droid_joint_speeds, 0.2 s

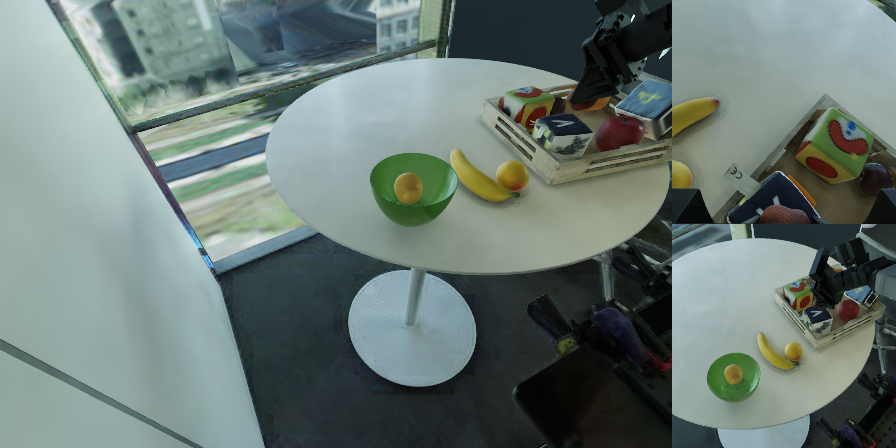R joints -15 110 98 -35 -21 -37, 496 -93 152, 71 18 -68, 42 -88 21, 40. Camera 146 542 457, 66 -24 -72, -43 -90 -9

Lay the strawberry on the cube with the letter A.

[0.00, 0.12, 0.04, -0.05, -0.02, -0.03, 0.51]
